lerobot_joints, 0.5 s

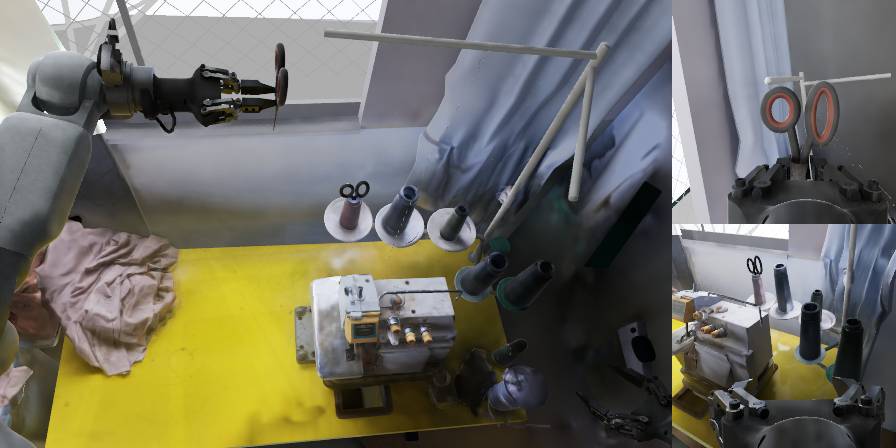R joints 56 -43 -66 96 37 -26 -80, 295 -560 359, 71 42 -57, 51 -86 0, 89. L joints 139 66 -115 -35 -87 2 74, 688 12 631, 10 -99 -8, -99 -9 -10, 23. Camera 152 -2 1191, 48 -11 -87, -5 -99 10
{"right_j1.pos": 56.0, "right_j2.pos": -42.8, "right_j3.pos": -66.4, "right_j4.pos": 95.7, "right_j5.pos": 37.0, "right_j6.pos": -25.8, "right_j7.pos": -79.7, "right_grip.pos": 100, "left_j1.pos": 139.1, "left_j2.pos": 65.9, "left_j3.pos": -114.8, "left_j4.pos": -35.0, "left_j5.pos": -87.2, "left_j6.pos": 2.3, "left_j7.pos": 74.0, "left_grip.pos": 26}

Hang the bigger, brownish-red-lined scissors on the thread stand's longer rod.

{"right_j1.pos": 56.0, "right_j2.pos": -42.8, "right_j3.pos": -66.4, "right_j4.pos": 95.7, "right_j5.pos": 37.0, "right_j6.pos": -25.8, "right_j7.pos": -79.7, "right_grip.pos": 100, "left_j1.pos": 139.7, "left_j2.pos": 71.7, "left_j3.pos": -117.7, "left_j4.pos": -29.0, "left_j5.pos": -90.4, "left_j6.pos": 4.2, "left_j7.pos": 71.8, "left_grip.pos": 0}
